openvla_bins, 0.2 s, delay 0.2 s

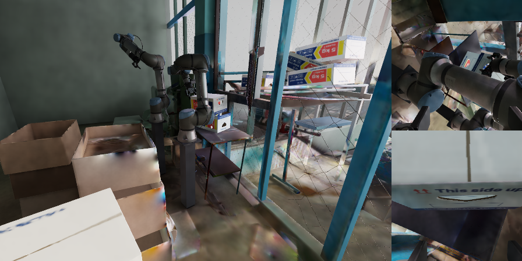R -19 -330 1874, 37 93 6, -70 32 -64, 88. L -563 -694 1941, 72 70 2, 68 -69 -27, 88. Camera 1173, 0 -94 -34

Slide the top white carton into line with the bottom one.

132 136 127 126 128 126 254 128 128 128 128 128 128 255
